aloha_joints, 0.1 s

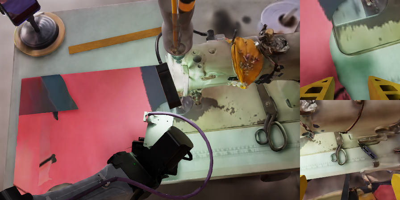R joints -13 77 97 -83 -5 -10, 274 -277 298, 45 -1 -89, -2 -100 -1, 93. L joints -48 82 35 -14 -22 -35, 248 45 38, 57 -8 -82, -14 -99 0, 33. Camera 5 4 863, 40 7 -91, 3 -100 -7
[-0.841, 1.437, 0.611, -0.246, -0.382, -0.607, 0.35, -0.219, 1.345, 1.689, -1.451, -0.093, -0.178, 1.00]

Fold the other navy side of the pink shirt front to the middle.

[-0.840, 1.468, 0.580, -0.186, -0.404, -0.611, 0.36, -0.219, 1.345, 1.689, -1.451, -0.093, -0.178, 1.00]
